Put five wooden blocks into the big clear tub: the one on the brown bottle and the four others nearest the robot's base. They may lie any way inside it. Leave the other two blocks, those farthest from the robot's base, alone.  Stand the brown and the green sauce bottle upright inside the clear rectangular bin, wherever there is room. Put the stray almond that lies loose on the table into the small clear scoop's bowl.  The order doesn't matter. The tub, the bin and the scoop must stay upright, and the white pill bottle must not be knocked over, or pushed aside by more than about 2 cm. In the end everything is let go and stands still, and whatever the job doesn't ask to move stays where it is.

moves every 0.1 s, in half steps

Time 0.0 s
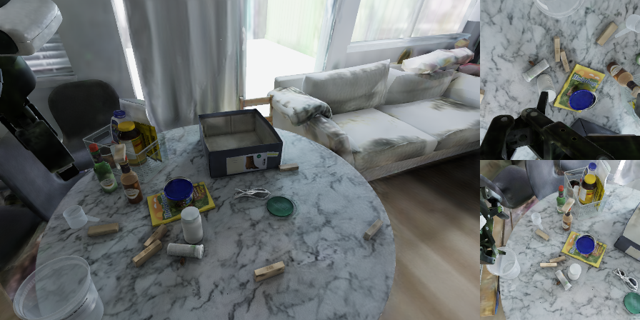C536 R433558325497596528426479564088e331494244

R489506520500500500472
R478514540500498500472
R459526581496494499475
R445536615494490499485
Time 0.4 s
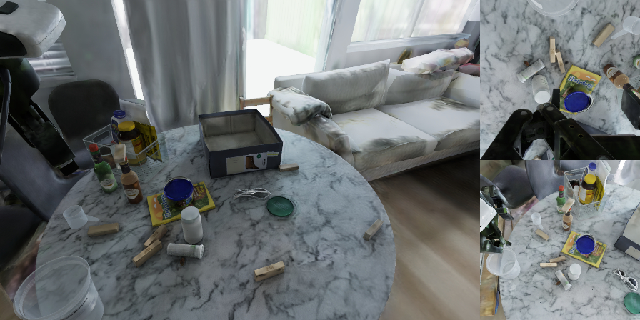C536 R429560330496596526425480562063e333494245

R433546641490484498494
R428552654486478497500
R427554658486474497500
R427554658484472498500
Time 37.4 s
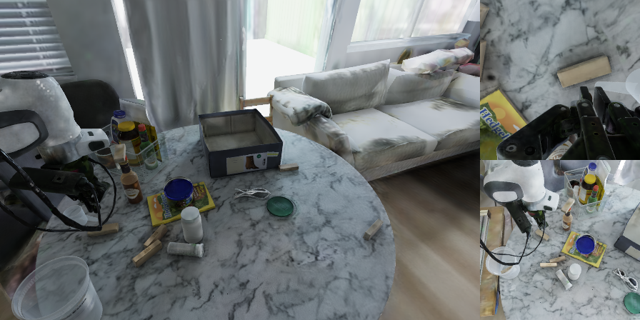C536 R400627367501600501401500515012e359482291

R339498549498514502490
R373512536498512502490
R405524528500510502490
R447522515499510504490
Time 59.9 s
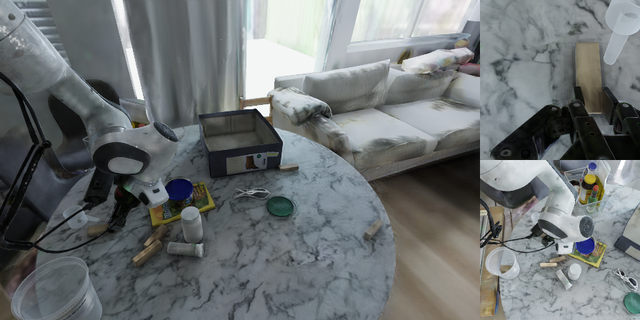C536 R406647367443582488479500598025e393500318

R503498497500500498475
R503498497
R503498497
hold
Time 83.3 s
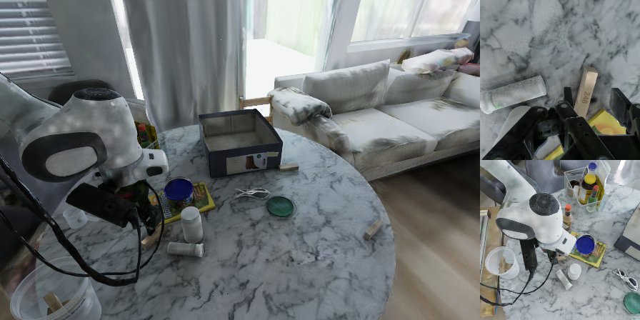C536 R439631352500600500409500542045e375485297

hold
hold
hold
R496516509500518500500
R492530517500536500500
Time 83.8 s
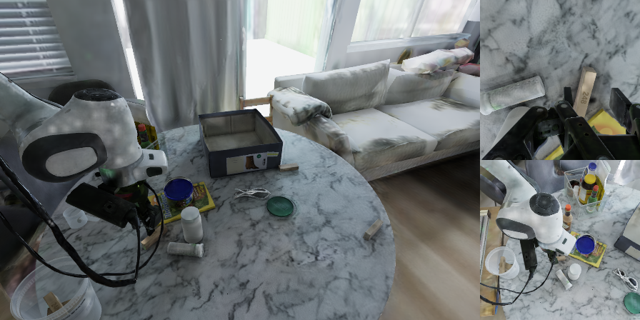C536 R438631353499600500411500545045e375485298

R494556517500536500500
R494576515500530498500
R498576508498520498500
R500568502498512498500
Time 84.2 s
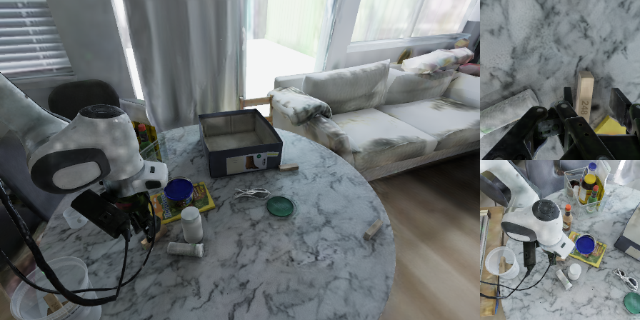C536 R437641354499600500417500555045e379488304

R500550500498508498500
R500534500500506498500
R502516502
R502506502
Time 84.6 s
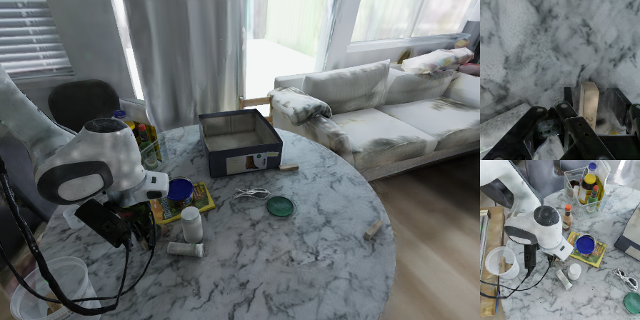C536 R436646354499600499417500556045e383491309

R503500503
R503498503
R502498502500504498460
R502498502500504498460
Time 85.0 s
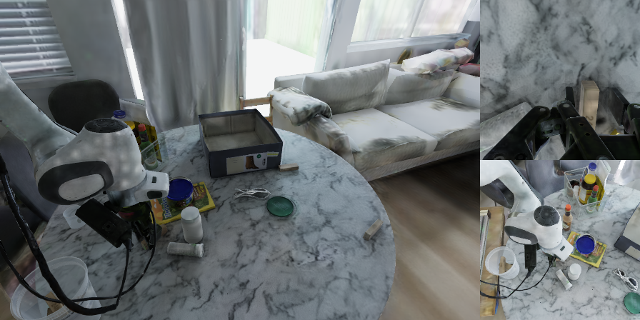C536 R436646354500600499418500557037e383491309

R502498500500504500460
R500498500500502500468
R500500500500502500478
R500500498500502500485
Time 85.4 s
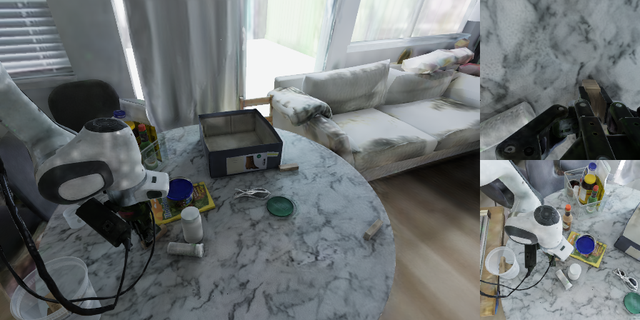C536 R436646354500600500418500558015e383491309

R500500498500500500485
R500500498500500500485
hold
hold
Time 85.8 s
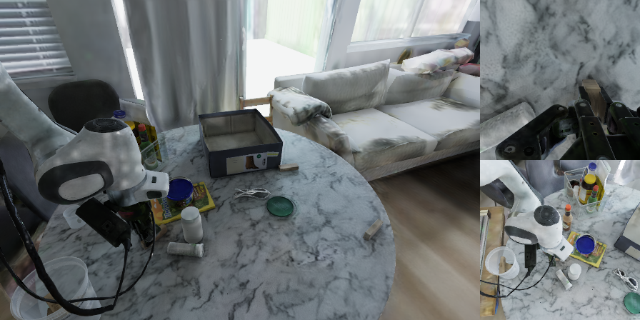C536 R436646354500600500419500558015e382490308

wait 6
R500482498
R500466498
R494430488498508502490
R489398477495516503490
R477376456490538510490
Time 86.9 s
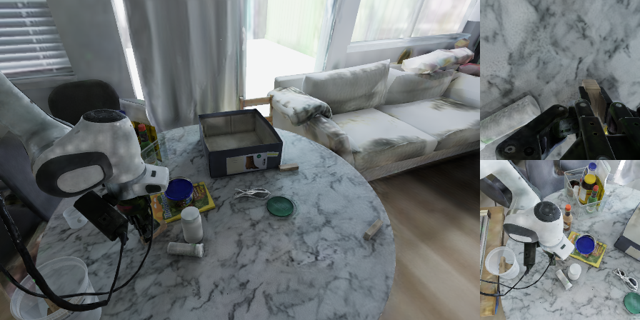C536 R437640354499600499422500562014e379488304

R467368439484558515490
R457372429483570521490
R454382424482576523490
R453392419484580525490
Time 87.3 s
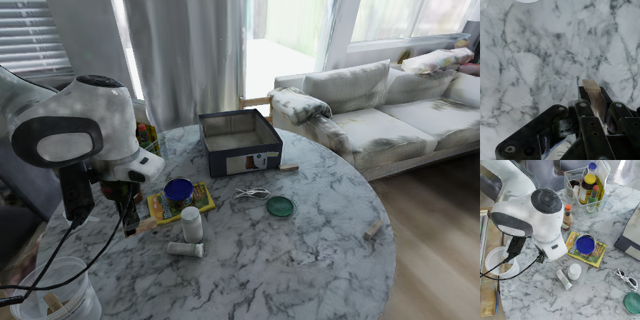C536 R432623345488599493448500585014e370483290

R455398420485582527490
R452402421491582531490
R447404426495584532490
R444406430501584533490
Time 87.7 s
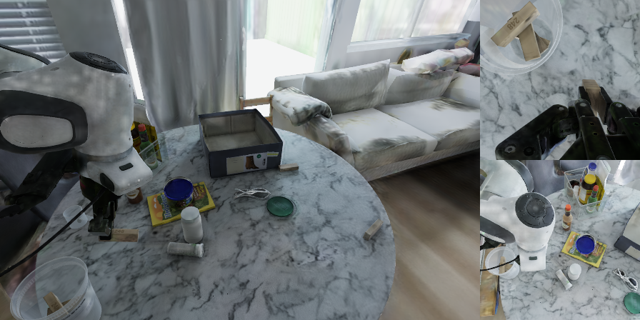C536 R428610332473596495487502599014e362481279

R440408431505584532490
R434414429509584533490
R428420428511584531490
R422438429514572528490
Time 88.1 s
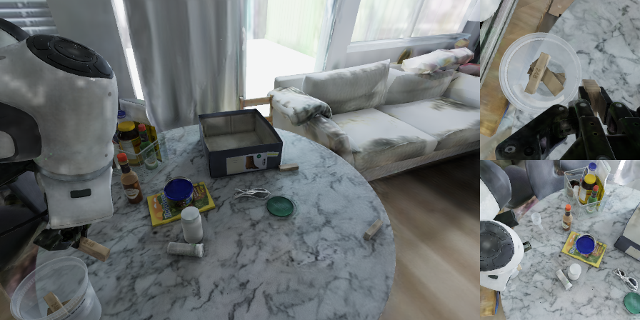C536 R423599320461591510529502596014e352482269

R419454432515560524490
R424488454512540517490
R434516475512526511490
R449518497508514508490
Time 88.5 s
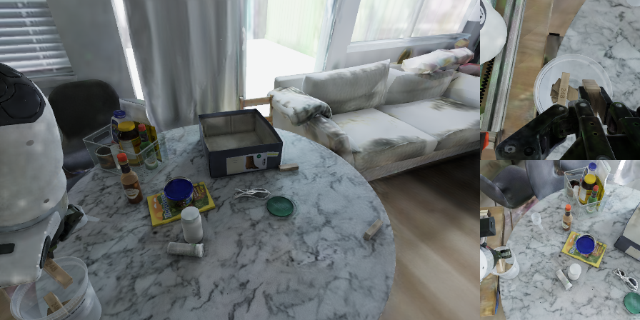C536 R415598311458588521548502588014e341485263

R466512506507508506490
R481504512507506504490
R489498514507504504490
R489496514508504502490
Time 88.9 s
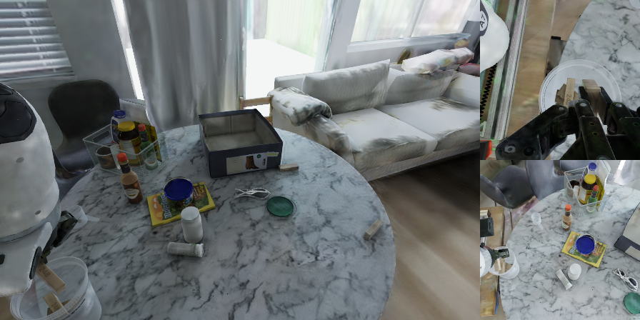C536 R413600310457588522549502587014e340485262

R491496514508504502490
R491496512506504501490
R492496508
R494496507
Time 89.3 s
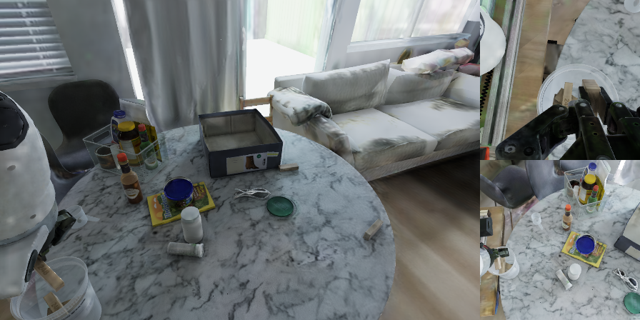C536 R412599311457587525551500586014e339486261

R497498505
R499500504
hold
hold
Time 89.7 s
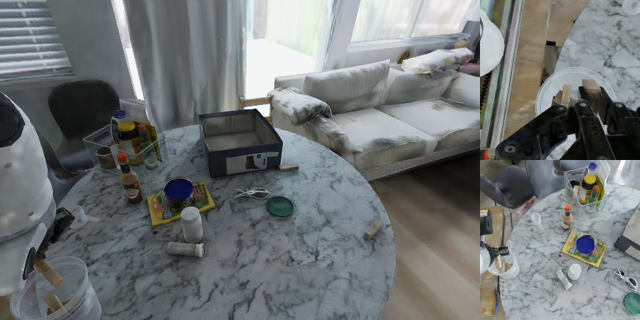C536 R411599312457587525551500586014e339486260

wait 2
R502524502
R503548505
R496570509
R488584508
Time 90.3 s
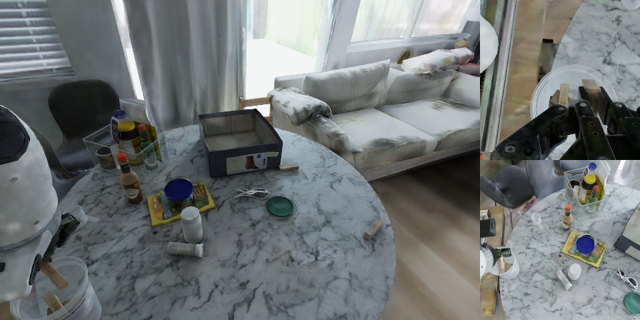C536 R411605313459587526552499585014e341485261

R487576505
R487564501499494504490
R490546498502494502490
R493534496502494502490
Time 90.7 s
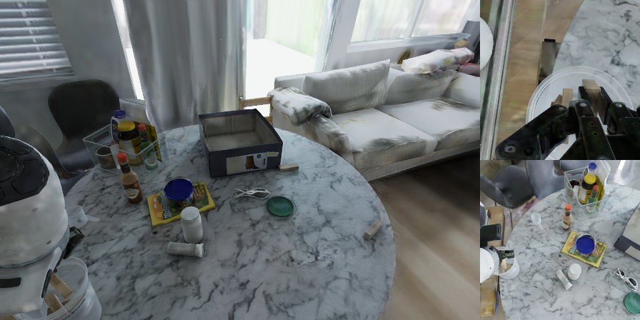C536 R409613314457587525553501585014e346484264

R497520495
R499512496
R500506498
R502506498
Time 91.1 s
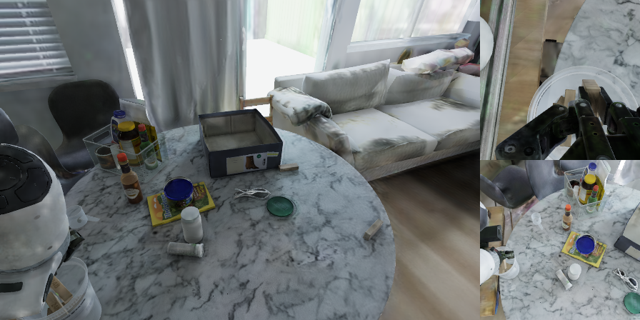C536 R408615314457587525552501585014e347483264

R502506498502494498514
R502506498502494498509
R500504498502496500509
R500504498
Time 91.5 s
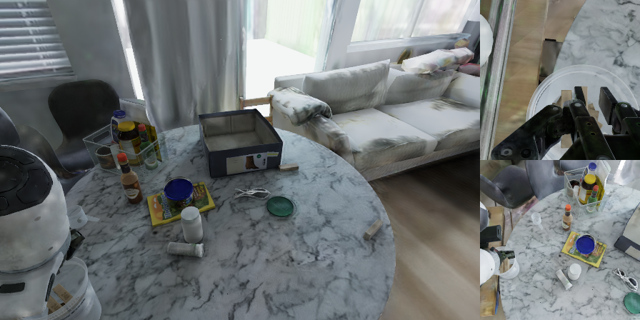C536 R408615314457587525551500586023e348483265

hold
hold
hold
R502498498
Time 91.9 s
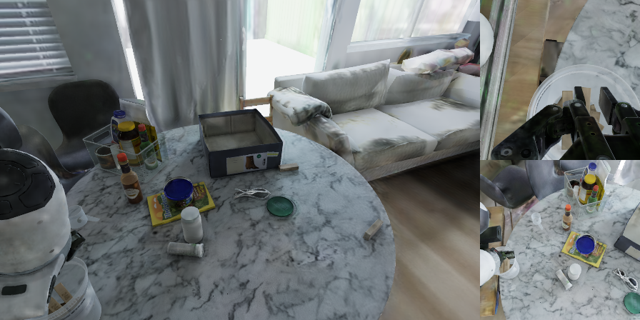C536 R408616314456587525550500586023e349483265

R502496498
R504496499
R502496498
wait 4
R505474495
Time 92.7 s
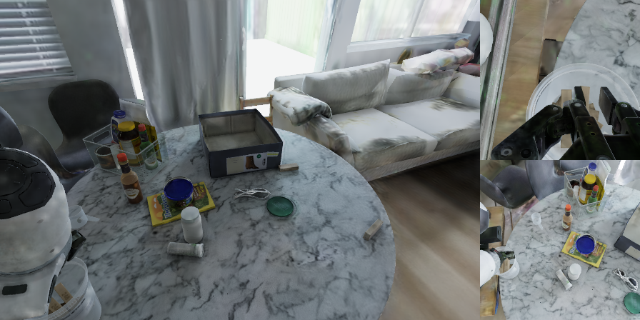C536 R409616314457587525551500586023e348483265

R510450492
R514418493
R516396493
R512402529495498495500
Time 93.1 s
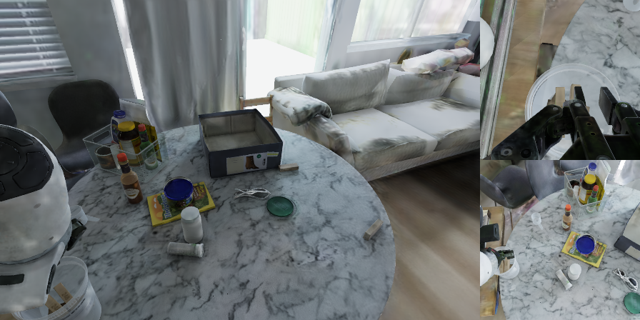C536 R412606314456585528551498586023e345484264

R505420567490498491500
R496440614482496481537
R489454655479494477537
R490464678476494470534
